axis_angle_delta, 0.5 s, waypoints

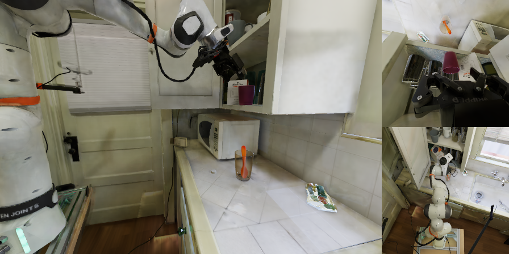R 725 -42 475, 65 -4 -76, 6 100 0, 87. Camera 260 -535 384, 44 88 -18, 90 -44 -1

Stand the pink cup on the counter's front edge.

position: 1.4 -0.3 0.4; rotation: 0.07 0.92 -0.39 1.1
